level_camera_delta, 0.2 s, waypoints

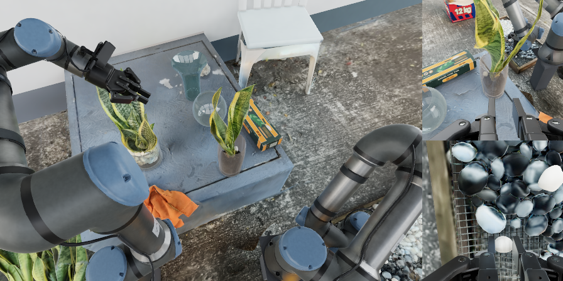R 511 1187 232, 1 100 0, 36 0 -93, 21. L -221 543 528, 79 60 -13, -15 -2 -99, 20. Camera 1251, -2 83 56, 100 3 0

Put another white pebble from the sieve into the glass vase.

R497501498500500500515 L500500500500500500501
